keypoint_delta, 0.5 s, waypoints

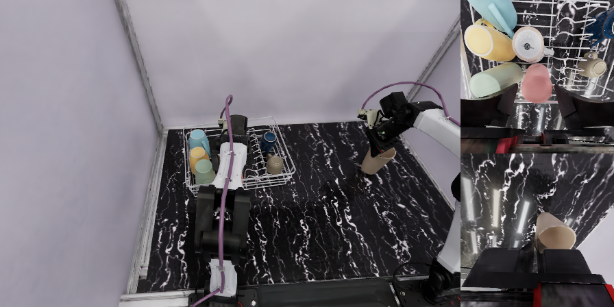R 539 704 590, -5 95 32, 91 -9 40, 5. L 3 692 530, -10 82 57, 98 -1 19, 88. Camera 836, 0 77 64, 100 0 0

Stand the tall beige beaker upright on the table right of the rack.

R503516501499502493490503491 L500514508501498502501499502
